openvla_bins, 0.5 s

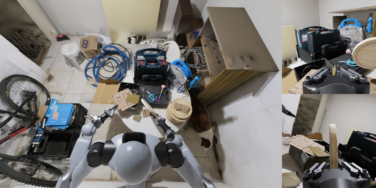R 115 174 1077, -56 -68 48, 74 -67 -7, 19. L -206 103 1053, 64 -56 52, 75 61 -26, 8. Camera 1247, 2 -41 -91

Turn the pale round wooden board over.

138 171 131 182 170 96 0 118 124 126 129 127 123 23
